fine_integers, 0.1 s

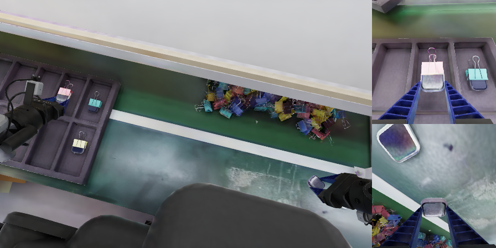R 300 -380 52, 16 20 -97, -80 60 -1, 45. L 377 565 56, 76 1 -65, 1 -100 -1, 46. Camera 130 26 876, 31 8 -95, 25 -97 0
30015,-37981,5227,-13003,25991,1576,4522,37693,56483,5630,-28445,-116,-13102,4558

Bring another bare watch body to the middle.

29668,-34315,5765,-14001,25451,1802,0,37796,56496,4035,-28477,-55,-13088,0
